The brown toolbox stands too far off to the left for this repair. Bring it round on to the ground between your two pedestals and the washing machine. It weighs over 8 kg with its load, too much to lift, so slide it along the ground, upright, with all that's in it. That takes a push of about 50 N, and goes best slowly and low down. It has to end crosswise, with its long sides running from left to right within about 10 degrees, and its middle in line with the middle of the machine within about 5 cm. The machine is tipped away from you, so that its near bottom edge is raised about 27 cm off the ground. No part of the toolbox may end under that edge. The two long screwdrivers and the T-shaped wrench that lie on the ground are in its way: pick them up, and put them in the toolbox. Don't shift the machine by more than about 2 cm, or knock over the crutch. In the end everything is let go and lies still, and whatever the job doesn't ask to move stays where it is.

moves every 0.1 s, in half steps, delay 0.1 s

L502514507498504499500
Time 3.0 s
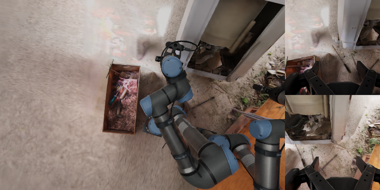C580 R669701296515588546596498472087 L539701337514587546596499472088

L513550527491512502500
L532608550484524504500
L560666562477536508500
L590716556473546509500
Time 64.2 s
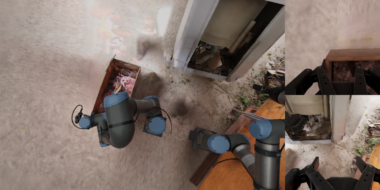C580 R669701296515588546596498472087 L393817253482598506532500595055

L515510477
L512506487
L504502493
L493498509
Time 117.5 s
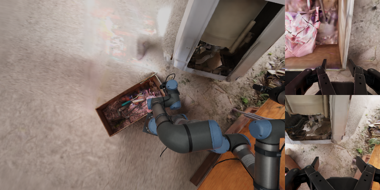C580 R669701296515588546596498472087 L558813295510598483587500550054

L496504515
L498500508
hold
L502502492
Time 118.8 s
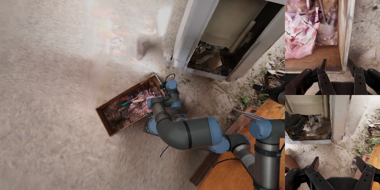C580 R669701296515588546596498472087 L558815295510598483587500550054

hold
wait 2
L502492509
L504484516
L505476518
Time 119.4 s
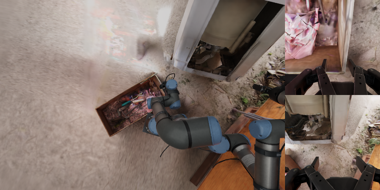C580 R669701296515588546596498472087 L558814296510598483587500550054

L504474516
L503470511
L504470509
L503468505
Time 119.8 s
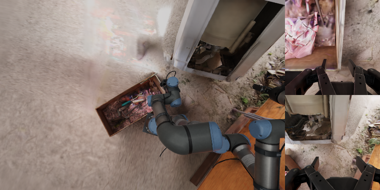C580 R669701296515588546596498472087 L559810298510598483587500550054

L501468502
L500478500
L500490500
hold
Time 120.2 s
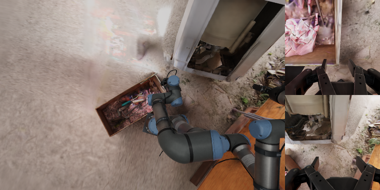C580 R669701296515588546596498472087 L559804299510598483587500550054

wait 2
L497500503
L486500515501500498500
L468498533503498497500
L448496554505498495500
L429496570508498494500
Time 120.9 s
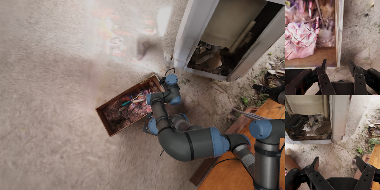C580 R669701296515588546596498472087 L556804303511598484586498550054

L408496578510500494500
L384496582514498494500
L359496582516498496500
L334498575518498497500
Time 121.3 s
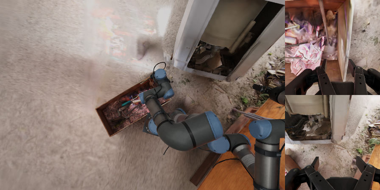C580 R669701296515588546596498472087 L538803317515598491586492551054

L311498560518498501500
L291498542518498501500
L277500520519498505500
L267502494519498507500
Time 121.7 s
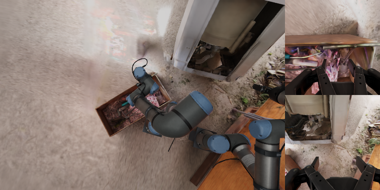C580 R669701296515588546596498472087 L509803326515599501585486551054

L263502466518498511500
L262502439515498512500
L269504412513500514500
L284508387510500515500
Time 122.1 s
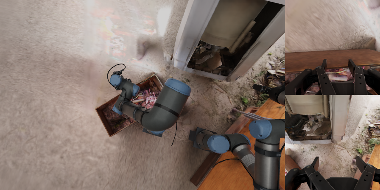C580 R669701296515588546596498472087 L461803320508599513586486550054

L304508369508498517500
L325508359506498516500
L347506354504498516500
L375506360501500513500
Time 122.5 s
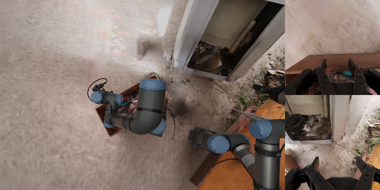C580 R669701296515588546596498472087 L426804297498598518586492550054

L401508369501500513500
L424506390499500510500
L447506415500498508500
L469502448
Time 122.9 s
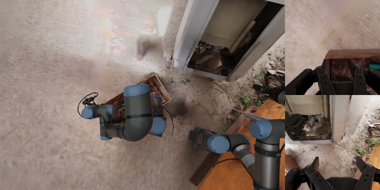C580 R669701296515588546596498472087 L410806276492598518587498550054

L488502476
L498500493
hold
hold
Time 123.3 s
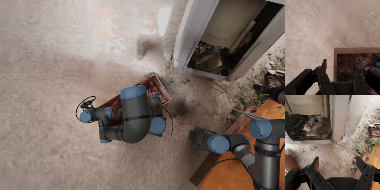C580 R669701296515588546596498472087 L406806270490598518586500551054

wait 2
L500514500
L500526500
L500534500
L500532500
L500532500
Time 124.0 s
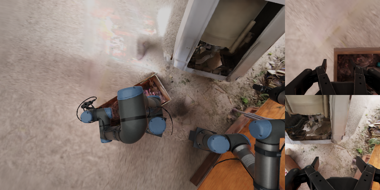C580 R669701296515588546596498472087 L406810270490598518586500551054

L501534502
L506530508
L508526515
L513514522
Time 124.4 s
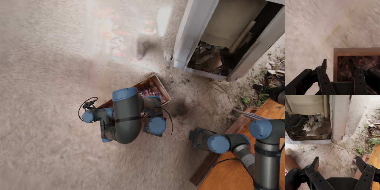C580 R669701296515588546596498472087 L406815270490598518586500551054

L515508527
L512498530
L506494531500502500500
L499490533500504500500
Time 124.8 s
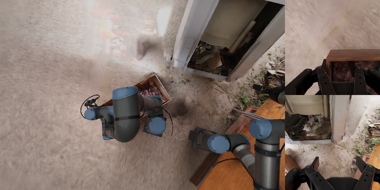C580 R669701296515588546596498472087 L409817275490598517586500551054

L498486539502508501500
L497488541501508502500
L500488546501508502500
L500494539502506501500
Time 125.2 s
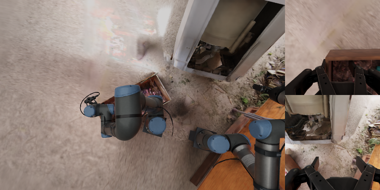C580 R669701296515588546596498472087 L408815279490598518588500548055

L500500500500500500500
L500500500
L500502479
L502500492
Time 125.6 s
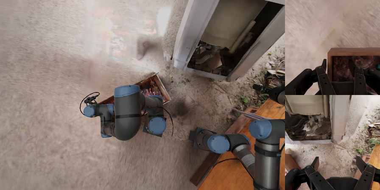C580 R669701296515588546596498472087 L408816279491598518588500547055

L500498492
L497500510
L494502521
L494502529500502500500
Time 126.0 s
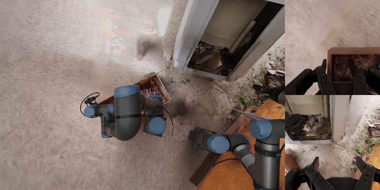C580 R669701296515588546596498472087 L408816278490598518588500548055

L496500530500504500500
L496496528500506500500
L499492533502506501500
L500500500500500500500
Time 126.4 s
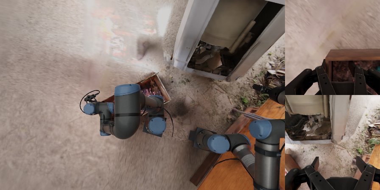C580 R669701296515588546596498472087 L408816282491598517589500546055

L500500500
hold
L503500490
hold
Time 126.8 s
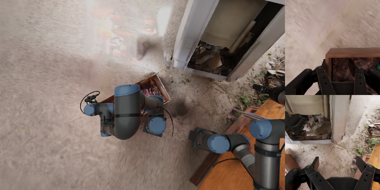C580 R669701296515588546596498472087 L408816281491598517589500546055

L495500511
L492502521504500501500
L492498529504502501500
L496494528502504501500
L500500500500500500500
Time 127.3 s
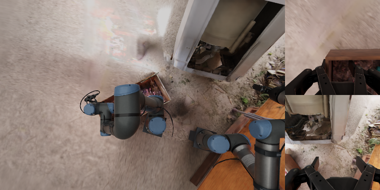C580 R669701296515588546596498472087 L408816282491598518589500546055

L500500500
L504506478
L502506486
L500504492
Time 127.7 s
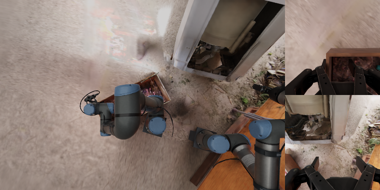C580 R669701296515588546596498472087 L408816282491598518589500546055

hold
L499504512500502500500
L498506524
L497502532500504500500
L498496531500504500500
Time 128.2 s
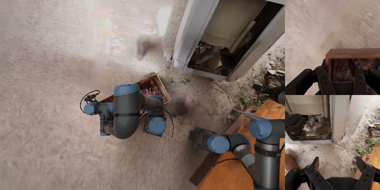C580 R669701296515588546596498472087 L407817283491598518589500545055

L501492534501506498500
L500500500500500500500
L500500500
L498502491
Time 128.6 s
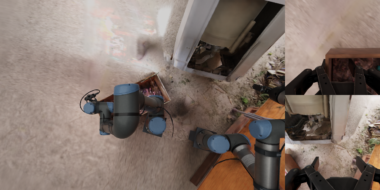C580 R669701296515588546596498472087 L407817284491598518589500545055

L503504490
L500502492
L501500511502500499500
L500500523
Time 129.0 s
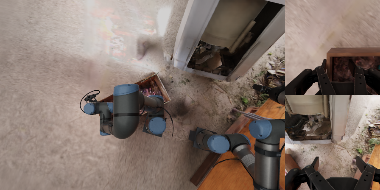C580 R669701296515588546596498472087 L407817283491598517589501545055

L497494532502504499500
L500492531
L500500500500500500500
L500500500
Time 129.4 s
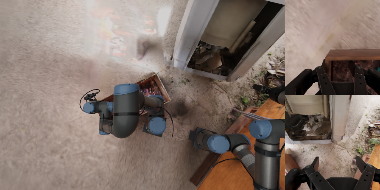C580 R669701296515588546596498472087 L407817285491598518589500545055

L500506485
L500504484
L499502489
L500502494
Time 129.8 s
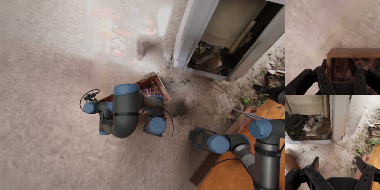C580 R669701296515588546596498472087 L407817284491598518589500545055

L501500513502502499500
L502498523502504499500
L502496530502506499500
L502492530500506500500
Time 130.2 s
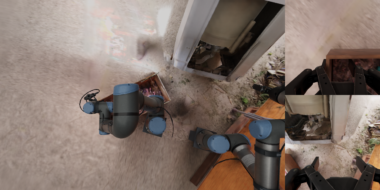C580 R669701296515588546596498472087 L407817286491598519590499543055

L502490532500506500500
L502488538502506501500
L500500500500500500500
L500500500
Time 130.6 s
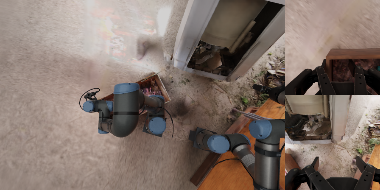C580 R669701296515588546596498472087 L406817288492598519591499542055

hold
L499504496
hold
L504500509
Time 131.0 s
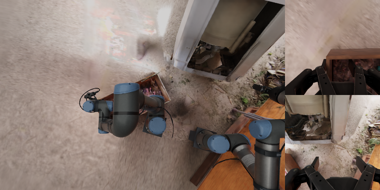C580 R669701296515588546596498472087 L406817288492598519591500542055

L505498520
L505494528
L503490534502504499500
L500500500500500500500
L500500500
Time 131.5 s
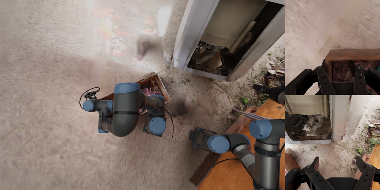C580 R669701296515588546596498472087 L407816290492598519591500541055

L498508479
L501504488
L498500499
hold
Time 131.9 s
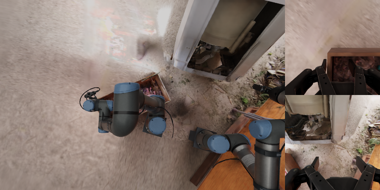C580 R669701296515588546596498472087 L406817289491598518591500542055

L499500510502502501500
L502498523
L502494532502506499500
L502492532501506498500
L504490532501508498500
L503486540502506501500
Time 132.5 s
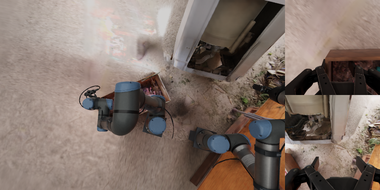C580 R669701296515588546596498472087 L406816292493598519592499539055

L500500500500500500500
L500500500
L500510471
L502504484
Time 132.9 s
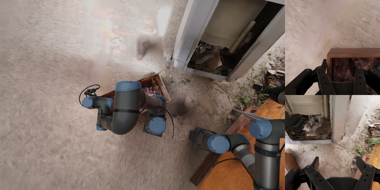C580 R669701296515588546596498472087 L406816293493598519592499539055

L500502494
L501502511500502500500
L502502523
L504500532499504502500
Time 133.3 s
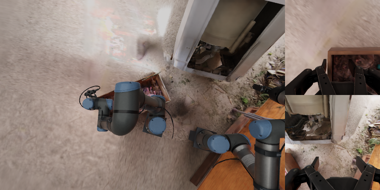C580 R669701296515588546596498472087 L407817293493598519592499539055

L504496532499504502500
L504492532500506500500
L506490539502508499500
L500500500500500500500
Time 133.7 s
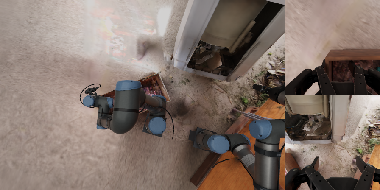C580 R669701296515588546596498472087 L406816296492598518593501537055

hold
L497510466
L499504475
L499504481
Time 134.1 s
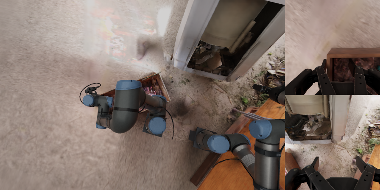C580 R669701296515588546596498472087 L406817296492598518593501537055

hold
L501500511
L502498521502502499500
L504498530502504499500
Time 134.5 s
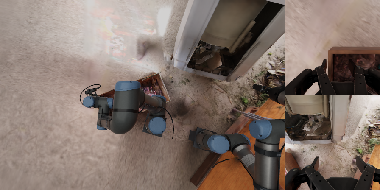C580 R669701296515588546596498472087 L406817295492598518593501538055

L504496532
L506494531500506500500
L506492531500506500500
L508490538502508499500
